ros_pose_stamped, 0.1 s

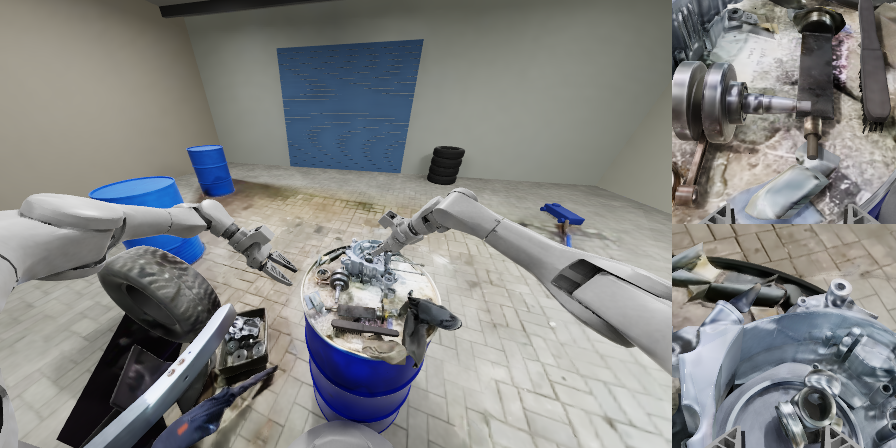R 694 -145 156, 52 33 -79, 71 -68 18, 38. L 559 187 144, -6 -69 -72, -100 9 0, 55. Base. Camera 52 23 669, 86 0 -51, 0 -100 0
right_pose: {position: {x: 0.6941, y: -0.1454, z: 0.1565}, orientation: {x: -0.858, y: -0.399, z: -0.321, w: 0.044}}
right_gripper: {position: 0.0375}
left_pose: {position: {x: 0.5586, y: 0.1875, z: 0.1441}, orientation: {x: 0.627, y: -0.683, z: 0.253, w: 0.277}}
left_gripper: {position: 0.0546}
base: {forward: 0.0000, left: 0.0000, turn_left: 0.000}

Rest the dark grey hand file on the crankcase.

right_pose: {position: {x: 0.6215, y: -0.1466, z: 0.1359}, orientation: {x: -0.823, y: -0.493, z: -0.277, w: 0.053}}
right_gripper: {position: 0.0384}
left_gripper: {position: 0.0564}
